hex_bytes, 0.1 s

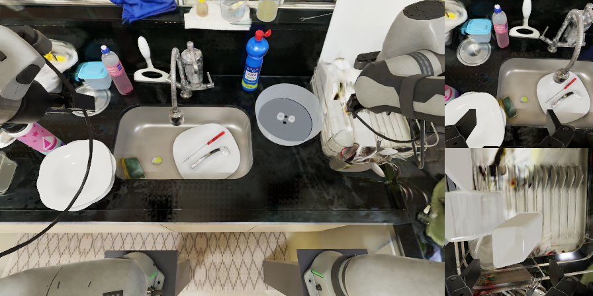R 474 593 392, 30 95 0, 95 -30 -6, 87. L -310 417 282, 2 88 48, 100 -4 4, 88. Camera 953, 2 91 42, 100 -2 0

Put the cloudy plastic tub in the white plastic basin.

7F97E38647D07F57DB149800800800800800800000
